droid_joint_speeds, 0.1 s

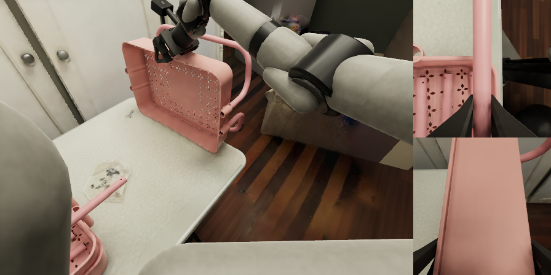R joints -64 -16 -26 -53 21 58 -23, 676 172 272, 45 57 -69, 77 -64 -2, 74. L joints -62 132 -85 -130 46 16 -61, 188 336 162, 8 -55 -83, -60 -69 40, 16. Torso joints 484. Base. Camera 65 58 530, 71 0 -71, -1 -100 -2

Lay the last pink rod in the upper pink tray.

[0.00, -0.01, 0.01, 0.02, -0.01, -0.01, -0.01, 0.64, -0.13, 0.50, -0.51, 0.47, -0.60, -1.05, -0.11, 1.00, 0.000, 0.000, 0.000, 0.00]
